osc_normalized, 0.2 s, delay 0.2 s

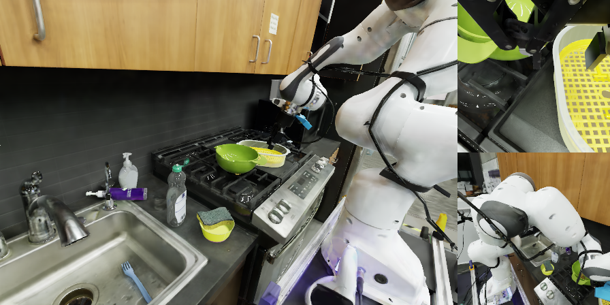R 443 -341 342, 26 16 -95, 59 -81 2, 52. Camera 12 539 687, 55 -74 -39, -77 -63 11

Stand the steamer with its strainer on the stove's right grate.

[0.000, 0.002, 0.001, 0.001, -0.003, -0.003, -0.18]
